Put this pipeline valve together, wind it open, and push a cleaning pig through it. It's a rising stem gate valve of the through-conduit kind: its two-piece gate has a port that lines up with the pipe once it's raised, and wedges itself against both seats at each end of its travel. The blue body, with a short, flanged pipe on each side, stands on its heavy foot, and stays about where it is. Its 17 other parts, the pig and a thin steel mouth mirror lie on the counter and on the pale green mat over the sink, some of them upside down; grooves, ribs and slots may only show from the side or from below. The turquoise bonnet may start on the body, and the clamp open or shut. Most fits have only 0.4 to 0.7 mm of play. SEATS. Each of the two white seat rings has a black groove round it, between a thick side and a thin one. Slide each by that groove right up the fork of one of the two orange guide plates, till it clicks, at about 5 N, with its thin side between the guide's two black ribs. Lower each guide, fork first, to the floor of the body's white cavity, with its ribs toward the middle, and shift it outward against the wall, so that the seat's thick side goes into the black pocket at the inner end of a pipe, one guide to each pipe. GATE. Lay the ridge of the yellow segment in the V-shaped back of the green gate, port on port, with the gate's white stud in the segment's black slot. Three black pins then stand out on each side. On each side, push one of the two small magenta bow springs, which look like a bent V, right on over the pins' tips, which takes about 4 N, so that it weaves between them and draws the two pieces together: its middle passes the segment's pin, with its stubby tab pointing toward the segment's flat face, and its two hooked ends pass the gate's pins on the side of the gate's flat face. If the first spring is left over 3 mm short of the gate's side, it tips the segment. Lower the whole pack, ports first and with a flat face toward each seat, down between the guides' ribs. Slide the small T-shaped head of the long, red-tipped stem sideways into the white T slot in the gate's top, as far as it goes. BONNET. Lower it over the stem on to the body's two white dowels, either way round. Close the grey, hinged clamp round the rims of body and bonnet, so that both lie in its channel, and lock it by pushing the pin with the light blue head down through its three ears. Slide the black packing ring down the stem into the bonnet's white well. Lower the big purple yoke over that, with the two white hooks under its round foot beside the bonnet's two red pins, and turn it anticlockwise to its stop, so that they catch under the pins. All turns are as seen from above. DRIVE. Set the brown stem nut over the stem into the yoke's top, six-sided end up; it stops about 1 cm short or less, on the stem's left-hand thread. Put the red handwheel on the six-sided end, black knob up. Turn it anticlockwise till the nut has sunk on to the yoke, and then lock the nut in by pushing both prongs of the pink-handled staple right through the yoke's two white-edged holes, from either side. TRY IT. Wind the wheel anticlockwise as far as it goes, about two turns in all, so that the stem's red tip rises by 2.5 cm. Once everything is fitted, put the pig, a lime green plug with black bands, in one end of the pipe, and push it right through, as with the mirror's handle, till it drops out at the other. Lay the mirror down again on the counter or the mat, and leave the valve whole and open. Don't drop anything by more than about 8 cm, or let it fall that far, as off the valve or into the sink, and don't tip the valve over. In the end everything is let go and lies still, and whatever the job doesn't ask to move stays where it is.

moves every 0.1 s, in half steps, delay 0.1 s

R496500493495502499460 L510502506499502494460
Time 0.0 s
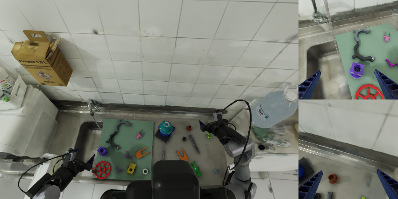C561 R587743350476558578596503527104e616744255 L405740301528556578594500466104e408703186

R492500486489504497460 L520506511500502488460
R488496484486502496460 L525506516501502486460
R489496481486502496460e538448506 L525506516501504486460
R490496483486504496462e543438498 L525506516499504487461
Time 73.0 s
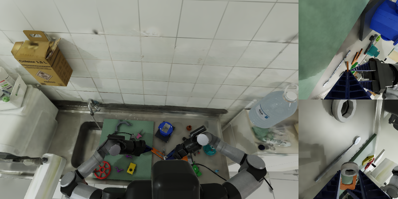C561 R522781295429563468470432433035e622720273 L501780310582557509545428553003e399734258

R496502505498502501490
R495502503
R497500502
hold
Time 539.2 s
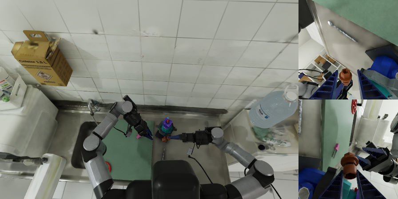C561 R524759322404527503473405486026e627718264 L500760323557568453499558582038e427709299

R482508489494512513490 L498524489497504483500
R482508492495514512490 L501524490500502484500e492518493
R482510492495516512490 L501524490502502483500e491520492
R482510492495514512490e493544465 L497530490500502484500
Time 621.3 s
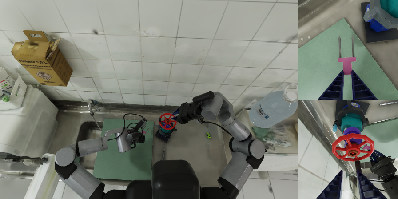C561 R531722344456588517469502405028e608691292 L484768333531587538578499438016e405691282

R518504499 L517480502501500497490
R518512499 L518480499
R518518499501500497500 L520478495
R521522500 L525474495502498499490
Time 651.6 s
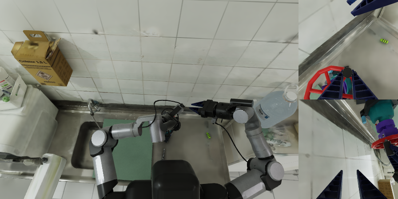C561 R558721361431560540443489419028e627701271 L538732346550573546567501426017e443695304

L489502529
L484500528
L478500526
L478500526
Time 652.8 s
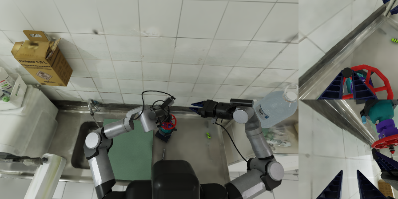C561 R558721361431560540443489419028e627701271 L526731357550573546567501426017e435697303

L475500496
L482500497e485512495
L484500496e486514496
L484500493
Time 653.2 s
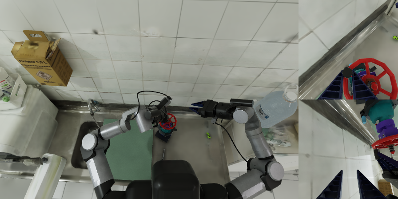C561 R558721361431560540443489419028e627701271 L522731356550573546568501426017e431697301

L483500491
L486502492
L486502492
L489502493
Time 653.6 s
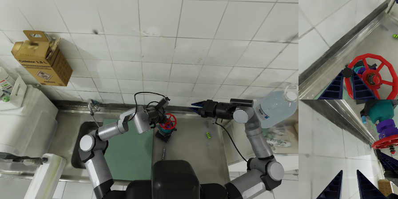C561 R558721361431560540443489419028e627701271 L519731355550573547567501426017e429698300

L489502493
L491502492
L492502493
L493502492
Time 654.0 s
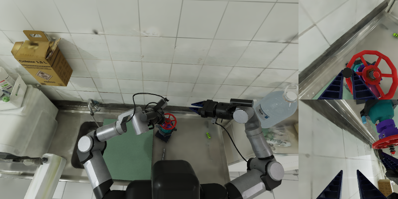C561 R558721361431560540443489419028e627701271 L518731354550573547567501426017e427698300

L493502492
L493502492
L492502491
L492502491
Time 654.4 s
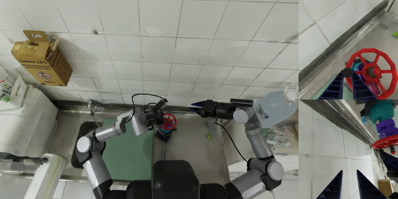C561 R558721361431560540443489419028e627701271 L517731353550573547568501426017e426698299

L494502494
L494502494
L493502492
L492502491
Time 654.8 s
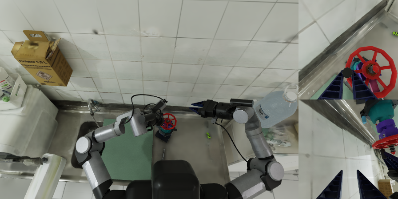C561 R558721361431560540443489419028e627701271 L516731352550573547567501426017e425698299

L493502492
L495502491
L496502493
L498502497
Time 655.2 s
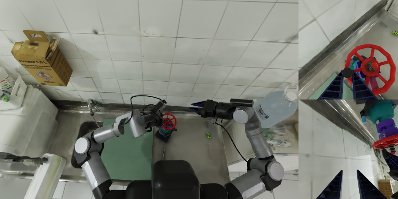C561 R558721361431560540443489419028e627701271 L515731351550573547568501426017e424698298

hold
hold
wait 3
L499502498500500500514
L499500498500500500511
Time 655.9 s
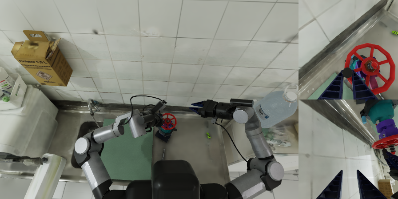C561 R558721361431560540443489419028e627701271 L515731350550573546567501426021e424698298

L498498501500500500507
L499498503
L499498503
hold
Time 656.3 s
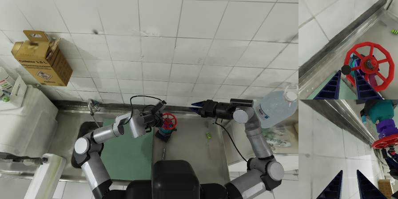C561 R558721361431560540443489419028e627701270 L515732350550573546567501426027e423698298

R503502489509492495500 L496492498
R508502477516486491500 L492486493
R510504473516484491500 L492482491
R508504474514484492500 L492480486
R509506476514486492500 L490480483
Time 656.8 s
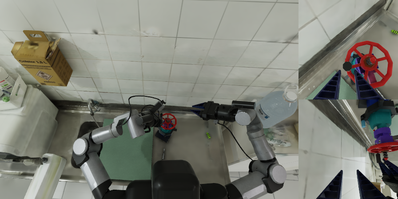C561 R560722356431560539452502412028e629701267 L513729348550573546568500426027e422697297

R509504476514488492500 L489480481
R506504483509490492500 L491484484498500501500
R505502488509492495500 L500492479496498500487
R505502488509492495500 L504498475493498500487
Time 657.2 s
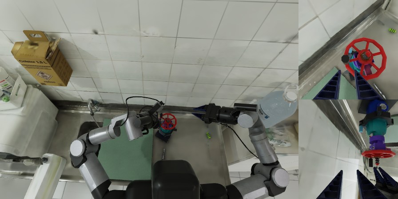C561 R561722352431561539460512409028e630701264 L511726345549574546568499427023e421695296

R505504488507494496500 L505500469491500501493
R505502488507494496500 L506500471491498501500
R505502488507494496500 L508500470493498500500
R505502488507494496500 L509500467493498500500
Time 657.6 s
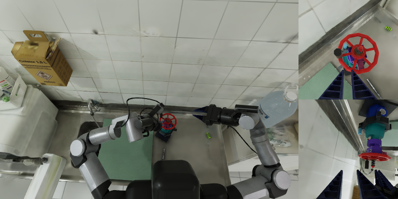C561 R562723350431561539465519408028e631701262 L512726339548577542570495429016e421694296

R505504488507492496500 L507500468491498501500
R503502494503496498500 L507500480
R503502494503496498500 L505502481496500500500
R504502491505494497500 L506506474494500501500
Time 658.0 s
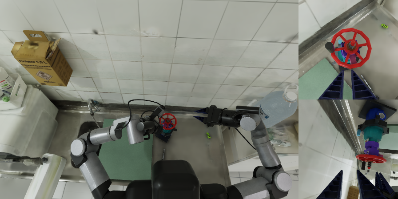C561 R563723348431561539469523408028e631701260 L512727335547579539571491430016e422693297

R505504488507494496500 L508506470492500502500e511508507
R505504488508494498500 L508506470491498501500e514508508
R504504491508494498500 L507506468491498501500
R504502491507494496500 L505508469491498501500
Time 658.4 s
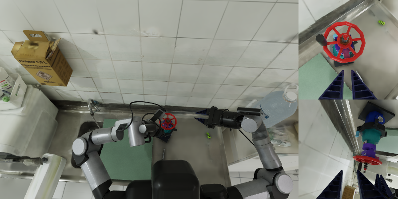C561 R564724346431560539474529408028e632702258 L513728329546582534573488432016e424693298

R503502489507494496500 L508506470491498501500
R504504491505496497500 L506506474494498501500
R504504491505496497500 L506506474495498503500
R506504490507494496500 L506512471492498502500
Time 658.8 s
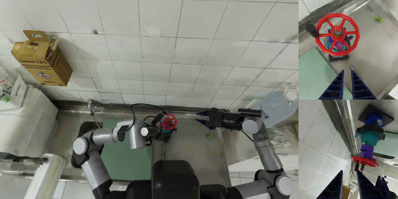C561 R565724344431560539478534409028e632703257 L514729323544584531575485435016e425693299

R505504488508494498500 L508512470490498503500
R505504488508494498500 L506512471490498503500
R503504489507494496500 L506510471492498502500
R504504491507494496500 L505512469492498502500
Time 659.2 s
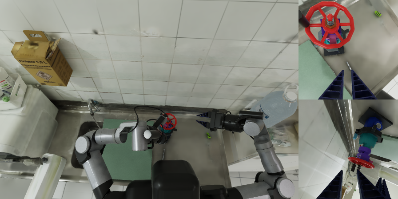C561 R566725342431560540483540410028e633704255 L515731318543586527576482438016e427693299

R506506490507494496500 L507512468492498502500
R506506490505496497500 L507510475492498502500
R504504491505496497500 L505512476493500504500
R504506491507494496500 L504514475493498504500e507486500
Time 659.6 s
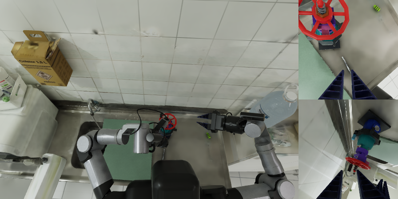C561 R567726340430560540487544411028e633705253 L516733313541588523578480441016e429692300

R506506490507494496500 L505516472491496505500e507486500
R507506492508494498500 L504516475491496505500
R507506492510494497500 L507516473492498502500
R507506489507496496500 L506516474492498502500
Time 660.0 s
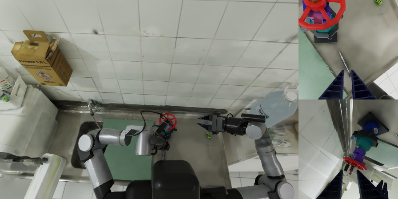C561 R568727339430559540492550414028e633707251 L517736308538591519580478445016e431691301

R506504490507496496500 L505516472491498505500
R505506493507496496500 L505514476493498504500
R505506493507494496500 L506516478493498504500
R506506490507494496500 L505520476491496505500
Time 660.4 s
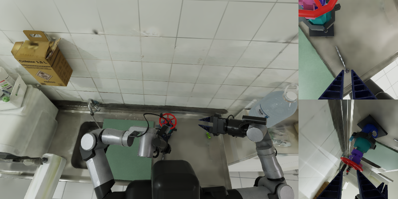C561 R569728337430559541497554416028e634709249 L518739303535592515582477448016e434691302

R508506491507496496500 L504520475491496505500e511492503
R506506490507496496500 L502520476493498504500e510492501
R506506490507494496500 L503520477493498504500
R506508490509494495500 L505522476491496505500
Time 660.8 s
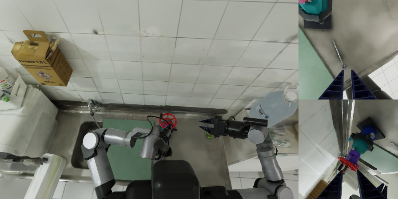C561 R570728335430559541501559419028e633711248 L519743299532594511584477452016e436691302

R507506492510496497500 L504522475491496505500
R505506493506496499500 L502516480493498504500
R508506493505496497500 L503518482494498506500
R509506492507496496500 L503524482492496507500
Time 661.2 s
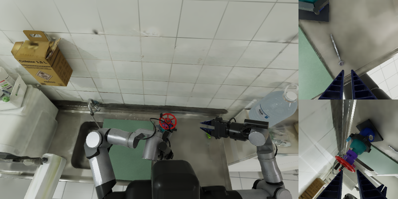C561 R571730333430558542505563422028e633714246 L520747294529596506587477456016e439692303

R508506491509496495500 L502526483492496507500
R506508490509496495500 L502524483492496507500
R507508492509494495500 L501526481492496507500
R507508492507494496500 L501526481492496507500
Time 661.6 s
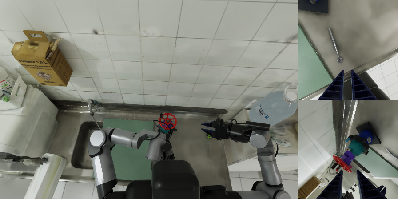C561 R573731331431558543511568427028e633716244 L520752291524597502589479459016e442694304

R508506491507496496500 L502526483491494505500
R508506493505498497500 L502520487493496504500
R506506494507496496500 L500522488494498506500
R507508492509496495500 L498526489494496506500
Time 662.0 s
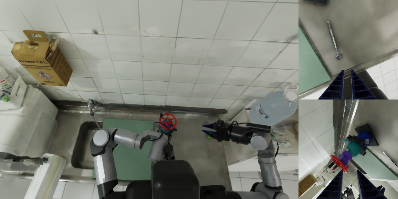C561 R574732330431557544514571431028e632718242 L520756288521598499591480463016e445696305

R507508492509496495500 L498530489493494508500
R507508492509496495500 L500530488493494508500
R507508492509496495500 L498530489493496508500
R508508491507496496500 L498530489492496507500
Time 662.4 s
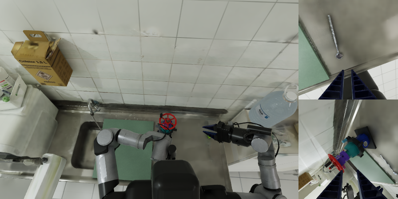C561 R575733328431557546519575436028e632720240 L520762286515599495593484467016e447698305

R508508491507496496500 L498530489492496507500
R506506494505496497500 L499520491494496506500
R506506494505496497500 L499520494496496505500
R506506494507496496500 L496526498495496507500
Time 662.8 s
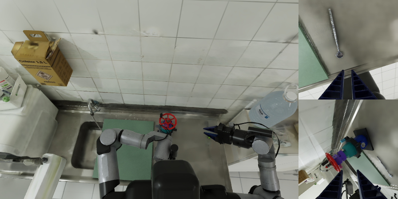C561 R576734327431556546523577440028e631722239 L520766285512599492595487471016e450701306

R508508493509498495500 L494532497493496508500
R507508492509496495500 L495530499495496507500
R508510491509496495500 L496530498496496509500e513506502
R509510492509496495500 L495530496494496510500
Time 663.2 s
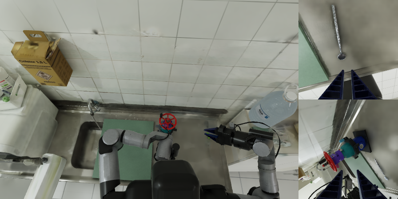C561 R578736325432555548527580446028e630725237 L519773285506599489596491474016e451703306

R508510493509496495500 L496530498495496507500
R506506494505498497500 L496522498496496505500
R507508492507498496500 L495524499497496506500
R510512490512496493500 L495526503495496507500
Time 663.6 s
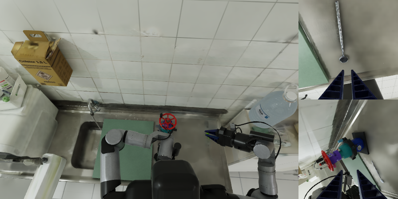C561 R579737324432555549531582451028e629727235 L518777285502599486597495477016e454705306

R512514489514494492500 L493530504496496509500
R513514490511494491500 L491530505496496509500
R511512491509496492500 L492528502497496506500
R513516490513494490500 L496516500
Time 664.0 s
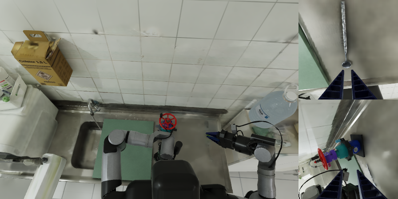C561 R581740322433554551537584460028e627731232 L516783287497599484598500480016e455707306

R515520487518492487500 L501504497
R517522486518494487500 L501502497
R511514491512496493500
R511514491511496491500
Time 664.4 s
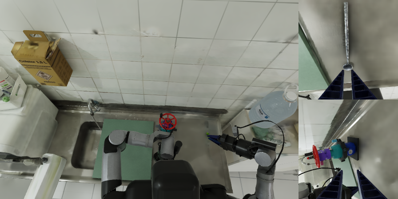C561 R584743320435553554546584472028e625734228 L516784286496599484598500481016e455708306

R516520491515494487500 Le505490501
R517524490517494486500 Le505490501
R512516493511496491500
R512516493511498491500
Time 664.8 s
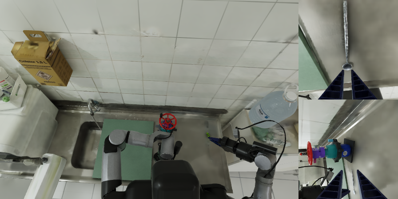C561 R587747318437553557554583483028e622738225 L516784286496599484598500481016e456707306

R517522493515496487500
R516526491516496484500
R510518494510496490500
R511516496510496490500
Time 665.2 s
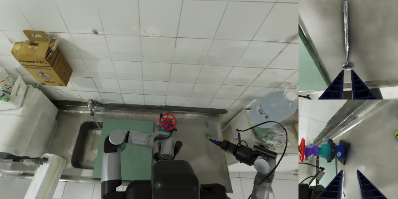C561 R590751317440552561562579493028e619741222 L516784286496599484598500481016e456707306

R517522497513496486500
R516526496513496483500
R511518496511498487500
R511518498509498488500
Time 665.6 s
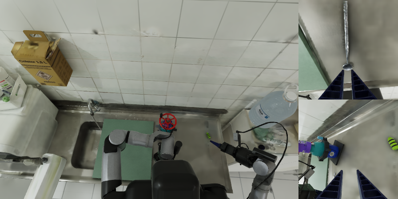C561 R592755316444553564569572502028e616743219 L516784286496599484598500481016e456707306

R513524499513498486500
R513526499513496483500
R511522498509496488500e489504485
R510520501508498486500
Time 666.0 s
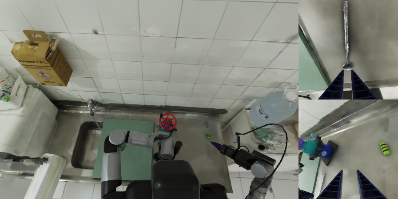C561 R595760317447553567577563510028e613746217 L516784286496599484598500481016e456707306

R513526502509498483500
R511528503511496482500
R508524502508498486500
R506522503506498487500
